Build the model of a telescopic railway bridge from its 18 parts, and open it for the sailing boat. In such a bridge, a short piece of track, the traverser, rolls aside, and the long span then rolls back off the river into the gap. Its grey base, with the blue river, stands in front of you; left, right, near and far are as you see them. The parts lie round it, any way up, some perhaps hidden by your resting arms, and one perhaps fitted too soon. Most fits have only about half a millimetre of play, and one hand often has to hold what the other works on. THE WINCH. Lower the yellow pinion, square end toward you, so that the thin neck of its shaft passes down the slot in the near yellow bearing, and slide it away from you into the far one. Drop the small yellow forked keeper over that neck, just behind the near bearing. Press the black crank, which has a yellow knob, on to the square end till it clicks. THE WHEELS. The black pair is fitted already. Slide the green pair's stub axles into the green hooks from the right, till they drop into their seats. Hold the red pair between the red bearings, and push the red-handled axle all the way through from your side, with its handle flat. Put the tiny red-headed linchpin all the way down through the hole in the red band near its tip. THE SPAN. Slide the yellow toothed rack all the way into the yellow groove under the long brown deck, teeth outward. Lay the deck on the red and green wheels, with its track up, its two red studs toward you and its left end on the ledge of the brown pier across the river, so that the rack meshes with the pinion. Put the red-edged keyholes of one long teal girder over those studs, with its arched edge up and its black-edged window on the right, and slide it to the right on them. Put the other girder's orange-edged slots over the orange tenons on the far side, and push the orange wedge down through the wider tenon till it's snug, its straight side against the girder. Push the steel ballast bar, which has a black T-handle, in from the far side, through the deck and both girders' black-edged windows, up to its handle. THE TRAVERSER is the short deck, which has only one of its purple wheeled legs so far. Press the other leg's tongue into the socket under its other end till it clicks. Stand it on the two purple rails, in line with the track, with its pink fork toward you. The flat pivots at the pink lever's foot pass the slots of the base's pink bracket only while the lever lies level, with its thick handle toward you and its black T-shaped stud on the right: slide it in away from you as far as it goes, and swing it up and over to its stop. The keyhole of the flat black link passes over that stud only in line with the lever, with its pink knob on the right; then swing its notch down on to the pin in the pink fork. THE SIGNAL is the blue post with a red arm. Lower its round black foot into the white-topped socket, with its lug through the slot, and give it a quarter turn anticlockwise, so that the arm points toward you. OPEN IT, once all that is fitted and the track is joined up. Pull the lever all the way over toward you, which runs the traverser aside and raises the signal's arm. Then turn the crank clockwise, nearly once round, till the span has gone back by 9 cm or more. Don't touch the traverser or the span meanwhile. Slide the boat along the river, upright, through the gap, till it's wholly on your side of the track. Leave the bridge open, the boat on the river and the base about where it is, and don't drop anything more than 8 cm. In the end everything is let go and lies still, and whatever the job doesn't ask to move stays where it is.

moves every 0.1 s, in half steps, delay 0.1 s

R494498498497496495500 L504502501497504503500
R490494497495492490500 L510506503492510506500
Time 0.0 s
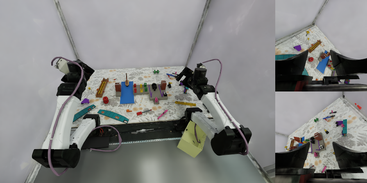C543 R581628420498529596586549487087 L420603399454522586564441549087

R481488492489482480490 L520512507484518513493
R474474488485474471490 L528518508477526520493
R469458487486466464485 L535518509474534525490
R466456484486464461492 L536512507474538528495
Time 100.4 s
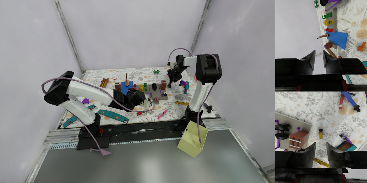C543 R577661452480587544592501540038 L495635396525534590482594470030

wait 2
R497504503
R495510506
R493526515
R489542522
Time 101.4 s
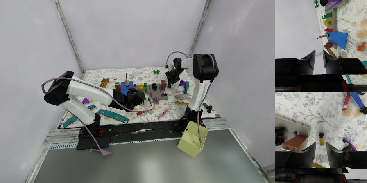C543 R575669456480588544591500542038 L495635396525534590482594470030

R494520519504502501500
R494518516
R494520513
R494522513
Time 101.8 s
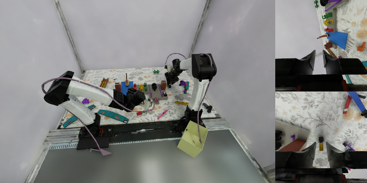C543 R574672458480587545591499542038 L495635396525534590482594470030

R498518509
R498516509
R497514510
R496512507
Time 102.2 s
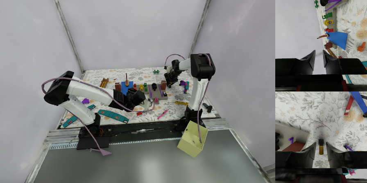C543 R573674459480587546591499542038 L495635396525534590482594470030

R498510506
R499504504
R499502504
R499502504
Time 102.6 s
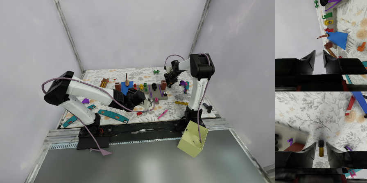C543 R573675459480587545591499542038 L495635396525534590482594470030

R499504502
R500502503
hold
R500500503500500503462
R500498503502500501462
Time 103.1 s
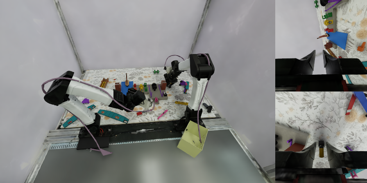C543 R573676459480587545591500541026 L495635396525534590482594470030

R500496503502500501475
R500498503502500501478
R500498503502500501478
R500498503502500501478
hold
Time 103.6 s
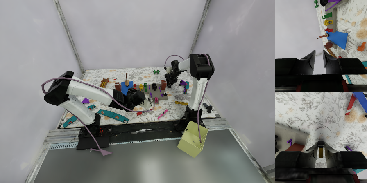C543 R573676460480587545591499541024 L495635396525534590482594470030

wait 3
R501490498 L495502503495500496500
R500484497 L491502508491500492500
R500464500501500498490 L485504514480498480500
R499444502504500498490 L479508519471498470500
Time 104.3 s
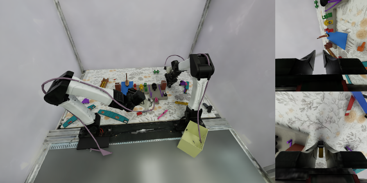C543 R573676460480587546591499541024 L494635396526535590484593468030

R498414511518504494490 L475510520463496463500
R499388523532508490490 L479512516459496462500
R497398521532508490490 L491514508467500471500
R486400520536510492490 L495514503467498471500
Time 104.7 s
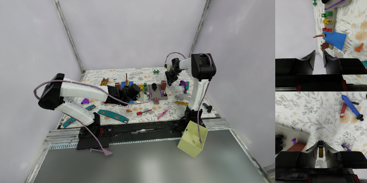C543 R573665462482583553592495539024 L489635401527543586501589455030

R477408517539512491490 L495514503464498469500
R482430511531512492490 L492508503468496473500
R469424505535514496490 L490502505468494470500
R463418503538518499490 L493504502468494470500
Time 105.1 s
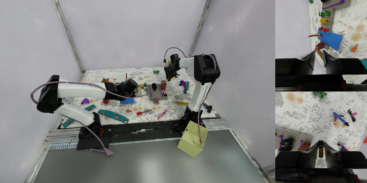C543 R568655464486575565593487535024 L487636402529550581513582444030

R463426497537518500490 L493506502469494471500
R448428490534518503490 L492504501469494471500
R444434486534522506490 L494502498469494471500
R437440478530524508490 L493500499469492471500
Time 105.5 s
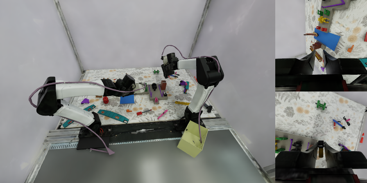C543 R560648462488565575594484529024 L485638404531557576525573436030

R457454482523520507490 L498498496476496476500
R461462477520520507490 L500500494476496476500
R462472470516520509490 L497500495476494476500
R451482455515520507490 L493496499474490472500
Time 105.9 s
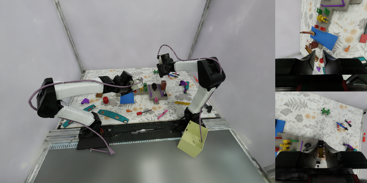C543 R551644458490559580596485523024 L483638405532562572534563431030

R455480464512514508490 L497494497478492476500
R462484462510514506490 L498494496478494476500
R466490460509516505490 L500496494476492476500
R458498448507516504490 L494496498472490474500
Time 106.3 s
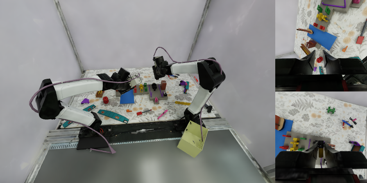C543 R541645451490558581597488521024 L481638406533565569544554428030

R463496455506512502490 L500496497477492478500
R469504453504512501490 L500500494476492479500
R479512451501514498490 L501504493473492479500
R471524438500512494490 L497502497471488475500
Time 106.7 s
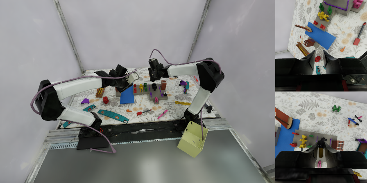C543 R532645444489556582598491520024 L479638407534568565553544427030

R476522445498508493490 L498500496476492479500
R482532445499510492490 L501502493476492479500
R489542446499512489490 L502502491474492478500
R481550436499512489490 L498500496471488475500
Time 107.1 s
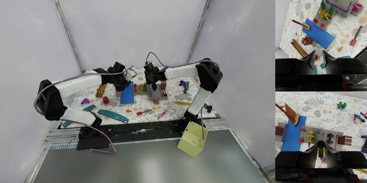C543 R524647436487556582598492521024 L477638408534571561561533428030

R486542446499508489490 L501498496476490479500
R489542451502512491490 L502498494474490478500
R491544455505514491490 L504498493473490477500
R485548450508514491490 L498498496470488477500
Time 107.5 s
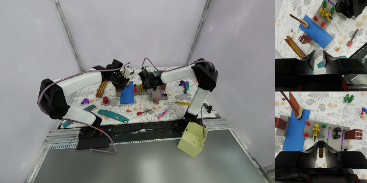C543 R517653428487557581597492521024 L475638410535574557568521430030

R479558451511518493490 L495498496465482473500
R482558463514524499490 L497498495461480469500
R492546488519528503490 L495498493458478466500
R499532507520528504490 L495496493455476464500
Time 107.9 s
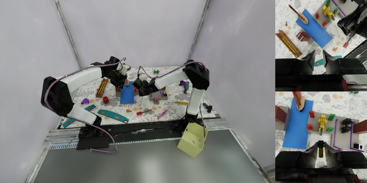C543 R511664419491557582598490518024 L472638412536578551578505438030

R506508526519524506490 L496496489455476464500
R511494536517518504490 L499494489453476462500
R511486530514514502490 L500494487453476462500
R512484523511510499490 L502492486453476462500
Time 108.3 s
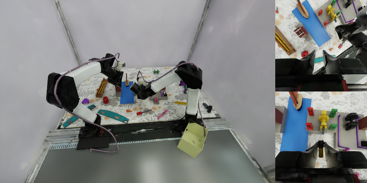C543 R509666421493554584599494512024 L469638414539581543586484452030

R516488519510510495490 L502490486453476462500
R515488513510508495490 L502488486453476462500
R515488513510508495490 L503486487453474462500
R515488513510508495490 L503486487452474461500
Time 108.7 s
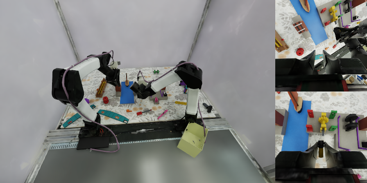C543 R510666422494553584599494511024 L466638416544583534589465470030

R514490512508508494490 L505486485452474461500
R511492509507506495490 L505482485452474461500
R506496505504504495490 L510482482464482469500
R502496504 L510480482465482467500
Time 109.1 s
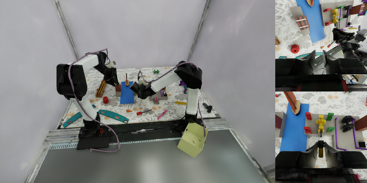C543 R511665423498550587599492507024 L464638417550583525587451490030

L509478484462482467500
L509478487468484470500
L509480489471486472500
R503504497 L513480482474490475500
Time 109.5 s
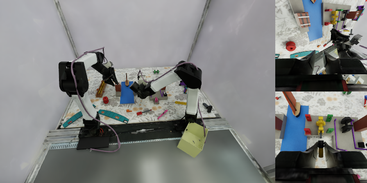C543 R511664424498549587599492506024 L463638418554582520583444504030

R503504497 L513478485480492477500
R501502496 L512480486484496481500
R500502497 L513482485487498484500
L513482485492500485500
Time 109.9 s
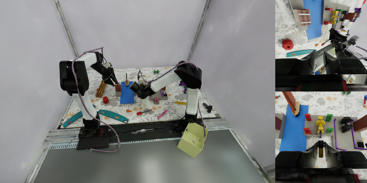C543 R512665424499550587599491507024 L463638417556581518581442509030

L513482488492500485500
L513484488492500485500
L512484489493500486500
L509490492495500490500
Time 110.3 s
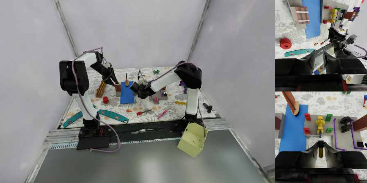C543 R512665423499550587599491507024 L464636416559579516579439510030

L505494494497500495500
L503496497
hold
hold
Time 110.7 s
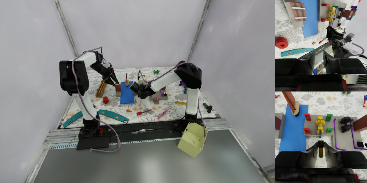C543 R512665424499550587599491507024 L465635415561577515577437512030

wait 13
R499500502
R498500506500500503490
R496500507
R497500510
R497500510
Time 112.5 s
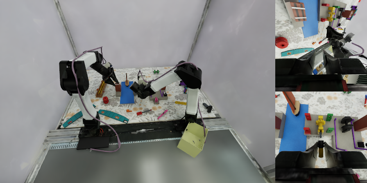C543 R511665424499551586599491507024 L465635415561578515577437512030

R496498507
R495496506
R496496505
R496496505
R496498505
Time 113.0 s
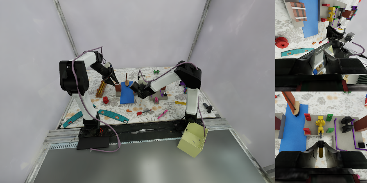C543 R511665424498550586599492507024 L465635415561578515577437512030

R497498503
hold
hold
hold
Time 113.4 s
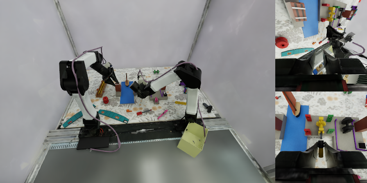C543 R511665425498550587599492507024 L465635415561578515577437512030

R502500504502500501490
R501500508
R502500513
R503502515
R501504514
R501504511
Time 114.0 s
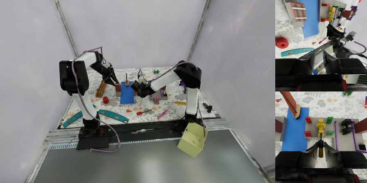C543 R511665427498549587600493506024 L465635415561578515577437511030

R499502507
R499500504
hold
hold
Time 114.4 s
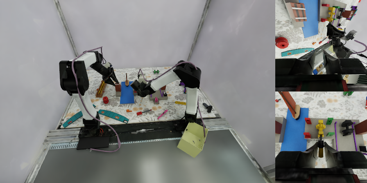C543 R511665428498549587600493507024 L465635415561578515577437511030

R500498506503500500490
R500496513504502501490
R501496511
R503494515
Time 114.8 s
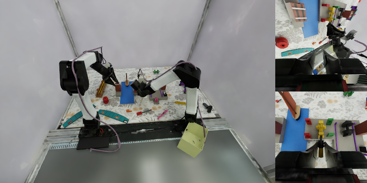C543 R511665429498549587600493507024 L465635415561578515577437511030

R501492517503504503490
R501492517503504503490
R502490523505506504490
R502488525506506505490
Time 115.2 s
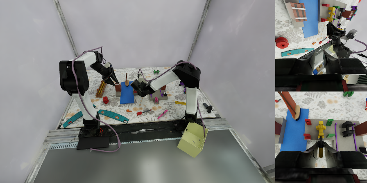C543 R511665430498549587599492507024 L465635415561578515577437511030

R502488525506506505490
R503488518505504504490
R503488515505504504490
R503488515505504504490
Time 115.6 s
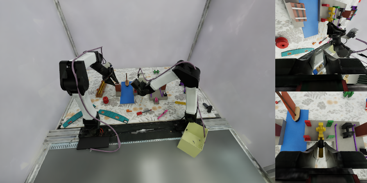C543 R511665431498549587599493507024 L465635415561578515577437511030

R503488515506506505490
R503488515506506505490
R503488515506506505490
R503488515506506505490
R503488515506506505490
R502490513505504504490
R502492510505504504490
R502494507
R502496504503502503490
R500498503
R502498501502500501490
R501500498
R501502496500500500490
R501502496
R501502496
R501502496
R501502496
R501502496
R501502496
R501502496
R501502496
R501502496
R501502496
R503502497
R503502497
R504502498
R504502498
R504502498
R504502498
R504502498
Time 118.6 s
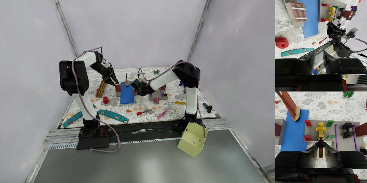C543 R511665431498549587600493507024 L465635415561578515577437511030

R504502498
R504502498
R503502500
R504502498
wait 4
R503500497
R504500495
R504498493
R505498491
R505498491
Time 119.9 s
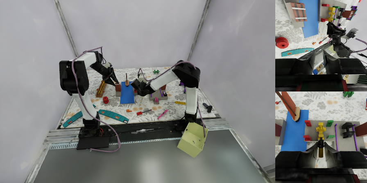C543 R511665431498548587600494506023 L465635415561578515577437511030

R505498491
R505498491
R504498493
R504498493
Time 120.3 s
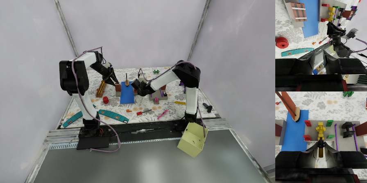C543 R511665430497548587600494506023 L465635415561578515577437511030

R502498494
R504498495
R503498497
R503498497
R503498497
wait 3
R502498501
R500498503
R500496506500500500490
R499496507
R499496510502500501490
R501496511
R499496510
R499496510
R501496511
R501496511
R499496510
R501498508
R499498507
R499498507
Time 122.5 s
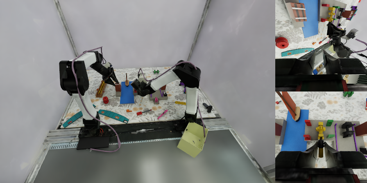C543 R511665430497549587600493507023 L465635415561578515577437511030

R499496510503502503490
R501494511
R500492513505504504490
R500492516503504505490
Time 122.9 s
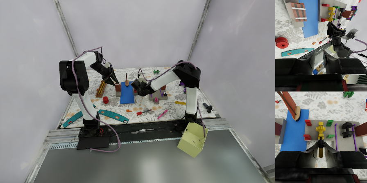C543 R511665430497549587599492508023 L465635415561578515577437511030

R501490517505506507490
R502488520506506508490
R502488520506506508490
R502488520505506507490
R502488520506506508490
R502490520505506507490
R502488520506506508490
R503488518506508508490
R501490517506506505490
R501490514506506505490
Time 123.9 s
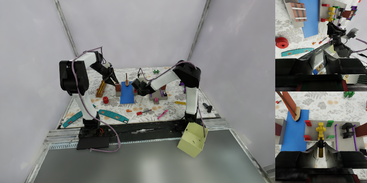C543 R511665431497549587599493508023 L465635415561578515577437511030

R501490514506506505490
R501490514506506505490
R501494508505504504490
R499496504503502503490
R498500499502500501490
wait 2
R500500500502500501515
R500500500502500501515
R500500500502500501514
R494504492
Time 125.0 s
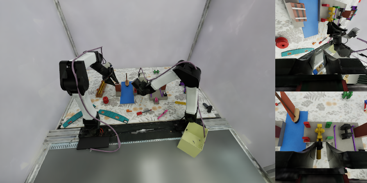C543 R512664432499547588600493505037 L465635415561578515577437511030

R486506485496494502500
R488506487497496500500
R491506489
R491506489
R492506491
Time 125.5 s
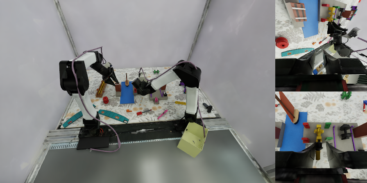C543 R512664432498547588600493505037 L465635415561578515577437511030

R494504492
R497504495
R497504497
R498504499
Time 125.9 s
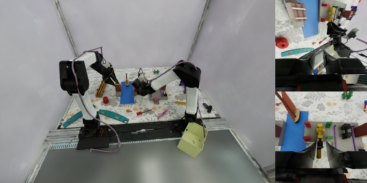C543 R512664431498547588600493506037 L465635415561578515577437511030

hold
hold
R496502502
R496500502
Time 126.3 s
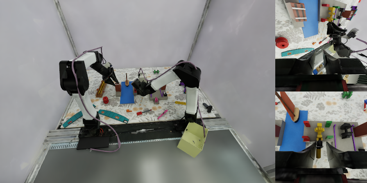C543 R512665431498548588600492506037 L465635415561578515577437511030

R496500502
R496500502
R496500502
R496500502
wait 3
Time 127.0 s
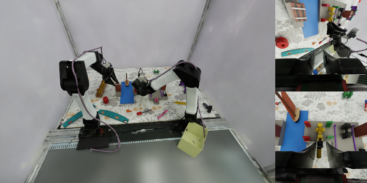C543 R511664431497548588600493507037 L465635415561578515577437511030

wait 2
R500494500 L494506500505504504500
R500486500 L489512498508506507500
R503470500 L475526495515516516510
R504456498 L462538489523524525510
R505442497 L451546487529532533515
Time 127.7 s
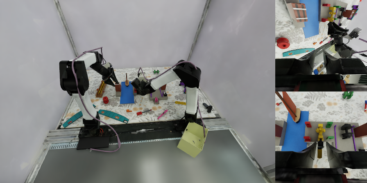C543 R511663431498549587599492507037 L463638415559579515579440507039

R507428498 L446544486534536537509
R510422501 L444542489536540538514
R516426500499500502500 L443544490536542538509
R527434499494500500500 L441546492533544539513
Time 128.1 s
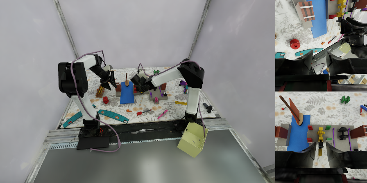C543 R510654431497548588600494507037 L457644412550585516587452487055

R537438497492500501500 L438546492530544539508
R561442497486500504500 L440542493527544539513
R580444495482500508500 L440540493526544541508
R571458495484500507500 L452528498521536531506
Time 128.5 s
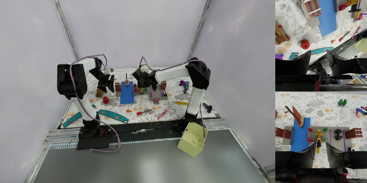C543 R515645432496552585600497507037 L450651409539590517589468467069

R576466491482500506500 L454526498519534530500
R578484486479498503500 L459524499518534528500
R582490484476498503500 L460526495515534529500
R581486485479500506500 L460526495515534529500
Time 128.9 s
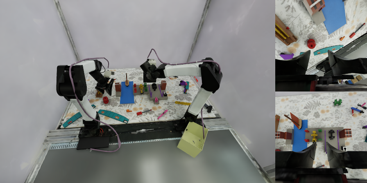C543 R525638433494557582600505504037 L445655408532593517586479453069

R569492481483500504500 L461524496513534527500
R555504479483496501500 L466522497512532526500
R544512480486496498500 L472516499510528522500
R537516482487496497500 L473514501510526522500
